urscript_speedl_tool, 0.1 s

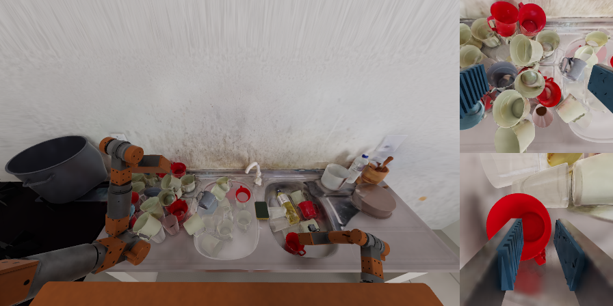R 352 793 318, -18 92 36, 98 15 11, 26. L -315 492 472, 0 87 50, 100 0 -1, 88. Base. Camera 925, -1 63 77, 100 1 0

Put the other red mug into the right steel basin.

speedl(in_tool([0.039, -0.015, -0.044, -0.03, 0.02, 0.13]), a=5) # right
rq_move(177) # right
speedl(in_tool([0.000, 0.000, 0.000, 0.00, 0.00, 0.00]), a=5) # left
rq_move(0) # left
set_base([0.000, 0.000, 0.00])
